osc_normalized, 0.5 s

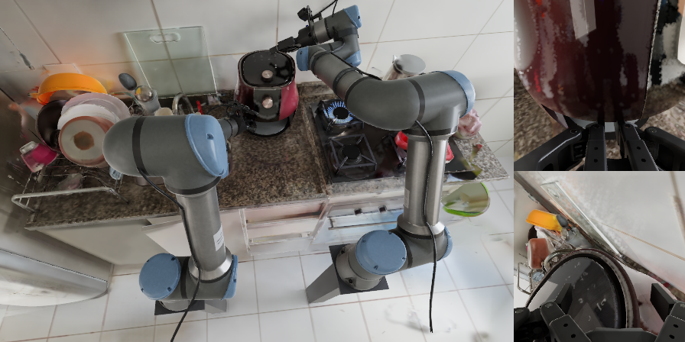R 776 -108 319, 20 85 -49, 67 -49 -57, 86. L 592 12 145, 67 -47 -58, -58 -82 -1, 13. Camera -148 41 968, 51 -3 -86, -10 -99 -2

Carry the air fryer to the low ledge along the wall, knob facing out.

[0.002, -0.003, -0.012, 0.000, 0.000, 0.000, -0.97, -0.005, 0.006, -0.020, 0.000, 0.000, 0.000, 0.72]
